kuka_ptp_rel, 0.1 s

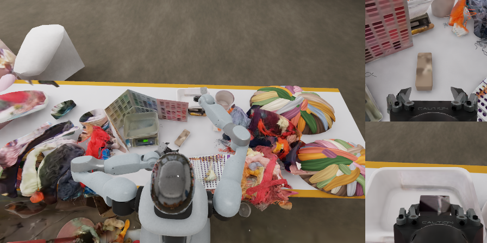R joints 19 71 -61 46 104 -32 23, 818 -121 177, 65 9 -76, 13 -99 -1, 59. L joints 14 -34 55 -127 -81 23 -48, 407 47 141, 60 -37 -71, -52 -85 0, 82. Camera -94 -24 1378, 50 2 -87, 6 -100 2

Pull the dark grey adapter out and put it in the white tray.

R: PTP_REL {A1 -0.57, A2 1.92, A3 -0.58, A4 -3.45, A5 -0.26, A6 0.55, A7 -1.21}
R: GRIP(41.2)
L: PTP_REL {A1 -0.05, A2 0.01, A3 0.06, A4 0.00, A5 0.00, A6 -0.01, A7 -0.02}
L: GRIP(83.2)
